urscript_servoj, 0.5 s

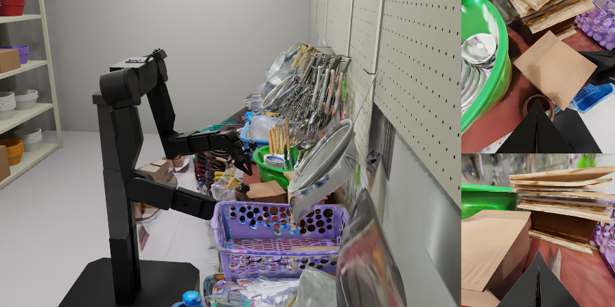R joints -13 14 10 -61 -8 23 -13, 527 -180 52, 89 44 -11, 44 -90 2, 0. L joints 15 3 -27 92 4 1 -67, 461 -5 125, 57 -28 -77, -45 -89 -1, 0. Camera 579 -1761 853, -11 93 -34, 99 11 0
servoj([-0.2222, 0.2499, 0.1740, -1.0606, -0.1391, 0.3970, -0.2315]) # right
rq_move(255) # right
servoj([0.2673, 0.0496, -0.4705, 1.6031, 0.0682, 0.0103, -1.1699]) # left
rq_move(255) # left

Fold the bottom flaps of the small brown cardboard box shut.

servoj([-0.2363, 0.2430, 0.1772, -1.0369, -0.1461, 0.4020, -0.2361]) # right
servoj([0.2916, 0.0318, -0.5057, 1.5847, 0.0982, 0.0414, -1.1710]) # left
